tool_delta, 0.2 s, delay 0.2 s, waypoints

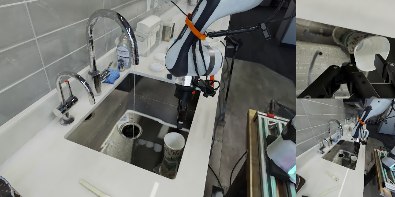R 164 544 565, -3 96 -29, -15 -29 -94, 38. Camera 708, 4 60 80, 100 -7 0

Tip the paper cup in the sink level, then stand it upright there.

R490492507501498500499
